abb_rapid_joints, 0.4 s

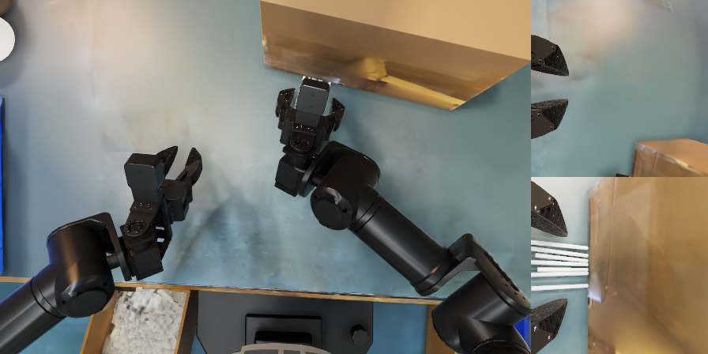R joints -27 -14 54 -88 -69 18 -70, 521 -56 15, 67 -16 -72, -23 -97 0, 78. L joints 5 58 -30 -133 77 27 55, 388 203 79, 69 -5 -72, -8 -100 0, 29. Camera 298 -3 871, 5 5 -100, 2 -100 -5
T_ROB_R: MoveAbsJ [-27.3,-14.5,54.0,-87.6,-68.5,17.7,-69.6], vmax, fine, tool0;
T_ROB_R: g_MoveTo 78.0;
T_ROB_L: MoveAbsJ [4.7,57.7,-29.9,-133.1,76.8,27.0,55.4], vmax, fine, tool0;
T_ROB_L: g_MoveTo 29.1;

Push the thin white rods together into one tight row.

T_ROB_R: MoveAbsJ [-28.1,-15.0,56.0,-87.4,-69.5,16.2,-69.6], vmax, fine, tool0;
T_ROB_R: g_MoveTo 79.6;
T_ROB_L: g_MoveTo 29.9;
